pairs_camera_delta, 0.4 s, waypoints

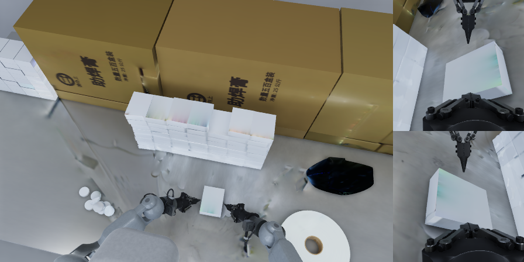R 142 359 1473, -53 -18 83, 15 -98 -11, 2. L 12 339 1486, 73 4 68, -15 98 10, 2. Camera 1511, -1 -52 -86

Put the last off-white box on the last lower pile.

R: position x=-3 y=+3 z=+0 rotation rx=-0.2 ry=-0.2 rz=-0.2 grip=+1 | L: position x=-2 y=-1 z=+1 rotation rx=+0.0 ry=-0.2 rz=-0.1 grip=+1
